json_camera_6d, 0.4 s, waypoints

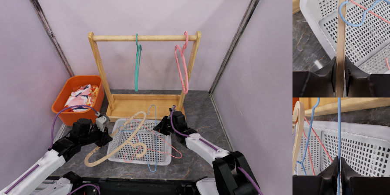R 58 184 822, -55 -8 83, 73 44 52, 4. L -201 222 751, 58 -1 81, 77 33 -55, 13. Camera 849, -2 -68 -73
{"right": {"position": [0.058, 0.184, 0.822], "rotation": [0.407, -0.895, 0.183, 0.733, 0.439, 0.519], "gripper": 0.004}, "left": {"position": [-0.201, 0.222, 0.751], "rotation": [0.261, -0.945, -0.198, 0.770, 0.327, -0.548], "gripper": 0.013}}

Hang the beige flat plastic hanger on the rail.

{"right": {"position": [0.060, 0.191, 0.824], "rotation": [0.401, -0.894, 0.200, 0.738, 0.445, 0.507], "gripper": 0.026}, "left": {"position": [-0.228, 0.184, 0.729], "rotation": [0.234, -0.951, -0.200, 0.833, 0.303, -0.464], "gripper": 0.000}}
